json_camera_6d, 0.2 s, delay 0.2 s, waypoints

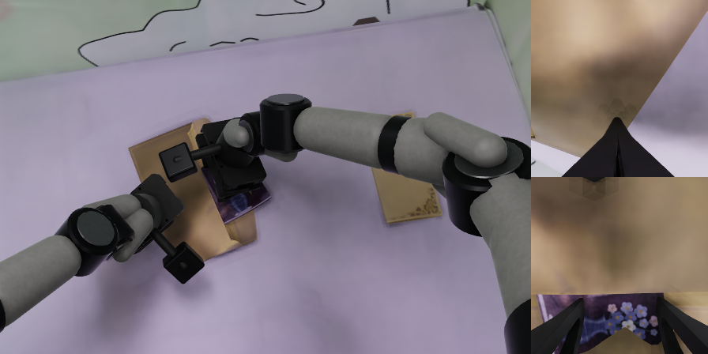R -73 5 1154, -33 47 82, -38 -86 34, 57. L -160 51 1131, 9 0 100, -75 66 7, 0. Camera 1092, 0 -37 -93
{"right": {"position": [-0.073, 0.005, 1.154], "rotation": [-0.866, 0.197, -0.459, -0.378, -0.860, 0.343], "gripper": 0.057}, "left": {"position": [-0.160, 0.051, 1.131], "rotation": [0.654, 0.754, -0.062, -0.751, 0.657, 0.070], "gripper": 0.000}}

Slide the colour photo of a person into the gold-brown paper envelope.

{"right": {"position": [-0.059, -0.001, 1.144], "rotation": [-0.867, 0.207, -0.454, -0.383, -0.860, 0.338], "gripper": 0.058}, "left": {"position": [-0.161, 0.053, 1.132], "rotation": [0.649, 0.758, -0.066, -0.755, 0.652, 0.067], "gripper": 0.000}}
